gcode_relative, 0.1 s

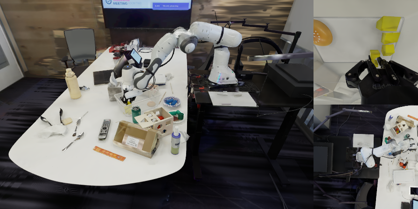R 714 146 19, 8 -11 -99, 82 57 0, 30. Camera 416 1377 838, 5 -83 -55, -100 -5 0

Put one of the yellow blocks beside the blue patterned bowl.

G91 G1 X-6.7 Y0.3 Z12.1 A0.0 B0.0 C0.0 S0.0
